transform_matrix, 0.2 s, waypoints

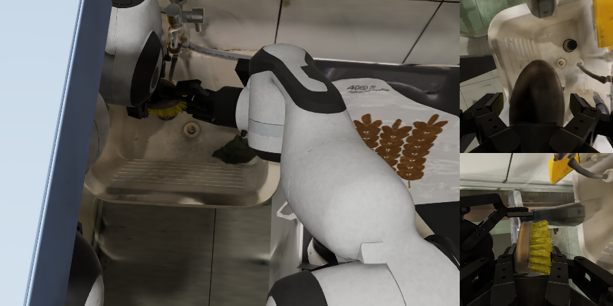R 505 244 518, -5 94 -34, 1 -34 -94, 36. L 503 292 509, -1 3 -100, 100 5 0, 85. Camera 154 -11 1405, 31 12 -94, 36 -93 0
right matrix: 0.999 0.011 -0.047 0.505 0.048 -0.344 0.938 0.244 -0.006 -0.939 -0.344 0.518; gripper: 0.036
left matrix: -0.051 0.999 -0.006 0.503 0.998 0.051 0.035 0.292 0.035 -0.005 -0.999 0.509; gripper: 0.085

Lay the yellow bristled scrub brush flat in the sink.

right matrix: 0.999 0.014 -0.047 0.505 0.049 -0.345 0.937 0.244 -0.004 -0.939 -0.345 0.518; gripper: 0.000
left matrix: -0.053 0.999 -0.006 0.503 0.998 0.053 0.036 0.293 0.036 -0.004 -0.999 0.509; gripper: 0.045
